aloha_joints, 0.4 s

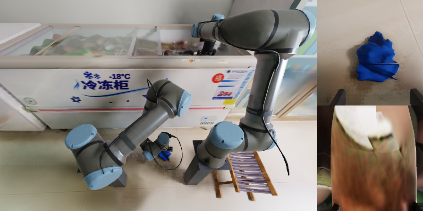R joints -88 -118 -78 -72 91 -6, 696 -401 717, 7 1 -100, 15 -99 0, 75. L joints -139 -168 -126 34 97 -31, 186 -70 201, 23 -7 -97, -31 -95 0, 88. Camera -263 -4 1220, 68 -2 -73, -2 -100 1
[-2.431, -2.933, -2.202, 0.602, 1.701, -0.541, 1.00, -1.532, -2.064, -1.358, -1.248, 1.589, -0.107, 0.86]

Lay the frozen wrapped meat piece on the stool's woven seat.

[-2.431, -2.933, -2.202, 0.602, 1.701, -0.541, 1.00, -1.534, -2.090, -1.041, -1.536, 1.590, -0.110, 0.40]
